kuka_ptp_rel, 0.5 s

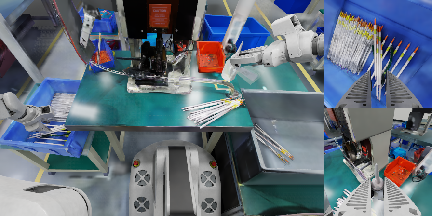R joints -33 -80 -24 -115 78 -64 27, 582 -206 222, 55 57 -61, 71 -70 -1, 33. L joints -26 75 154 -65 -29 2 -35, 493 669 -149, 29 13 -95, -88 -37 -31, 40. Camera 23 76 660, 59 0 -81, 0 -100 0

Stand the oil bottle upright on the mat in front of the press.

R: PTP_REL {A1 -5.29, A2 1.03, A3 6.59, A4 -4.74, A5 2.14, A6 -1.31, A7 -1.02}
R: GRIP(0.0)
L: PTP_REL {A1 -15.18, A2 2.30, A3 3.95, A4 -5.45, A5 6.52, A6 4.02, A7 -12.75}
L: GRIP(40.4)
